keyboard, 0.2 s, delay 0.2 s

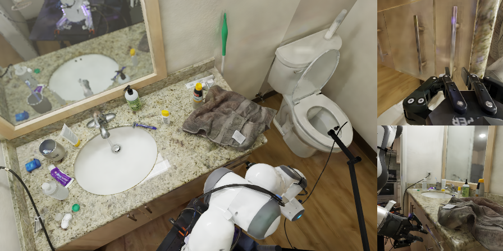R 313 1200 378, -39 51 77, -23 -86 46, 30. Camera 1151, 0 89 45, 100 0 0

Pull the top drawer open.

-
